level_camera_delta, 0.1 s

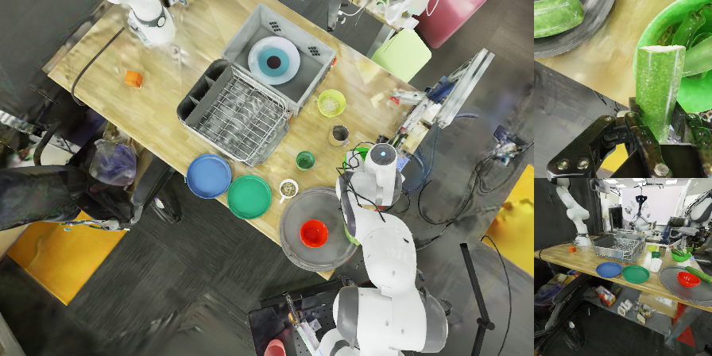R 407 1200 200, 23 97 -3, 7 2 100, 36. Camera 1328, 0 99 16, 100 0 0

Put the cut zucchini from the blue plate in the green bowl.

R497496524502498498464
